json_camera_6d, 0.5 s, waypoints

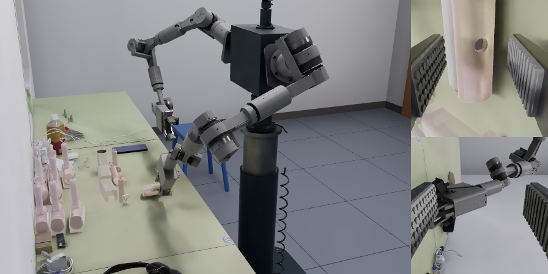R -130 -27 1904, 32 33 -89, 0 -94 -35, 59. L -169 183 1796, -23 43 87, 23 89 -38, 43. Base. Camera 846, 0 -94 -34
{"right": {"position": [-0.130, -0.027, 1.904], "rotation": [0.948, -0.111, 0.298, 0.001, -0.936, -0.351], "gripper": 0.059}, "left": {"position": [-0.169, 0.183, 1.796], "rotation": [0.944, -0.112, 0.310, 0.232, 0.894, -0.382], "gripper": 0.043}, "base": [0.000, 0.000, 0.000]}

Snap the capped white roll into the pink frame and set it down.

{"right": {"position": [-0.130, -0.027, 1.904], "rotation": [0.948, -0.111, 0.298, 0.001, -0.936, -0.351], "gripper": 0.060}, "left": {"position": [-0.167, 0.166, 1.773], "rotation": [0.946, -0.105, 0.308, 0.224, 0.896, -0.382], "gripper": 0.044}, "base": [0.000, 0.000, 0.000]}
